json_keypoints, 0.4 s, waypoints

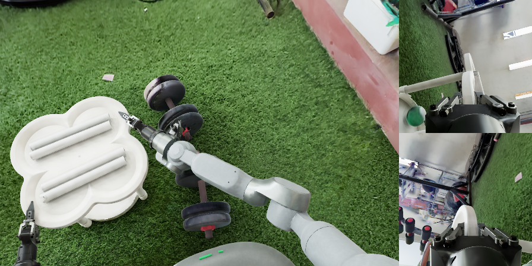R 723 198 315, 80 58 -16, 3 -30 -95, 21. L 463 517 315, 99 -5 -13, 11 -23 97, 21. Camera 131 61 1245, 43 -11 -90, -25 -97 0
{"right": {"points": [627.9, 127.3, 334.2, 722.7, 203.6, 334.7, 723.8, 191.4, 295.3]}, "left": {"points": [344.1, 523.2, 330.2, 465.3, 512.4, 335.1, 460.7, 522.0, 295.1]}}

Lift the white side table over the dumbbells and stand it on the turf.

{"right": {"points": [625.6, 131.7, 331.2, 720.1, 205.6, 321.2, 720.7, 199.6, 302.1]}, "left": {"points": [342.3, 527.6, 325.8, 462.4, 520.6, 318.8, 459.8, 525.3, 299.5]}}
